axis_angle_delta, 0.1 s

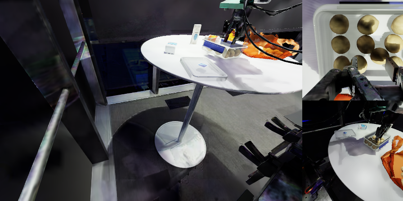R 671 -250 70, -1 1 -100, 98 -19 -1, 50. Camera 300 522 226, 63 -44 -64, -54 -84 4

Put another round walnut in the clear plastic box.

position: -0.5 -0.5 7.6; rotation: -0.06 -0.04 1.00 5.0
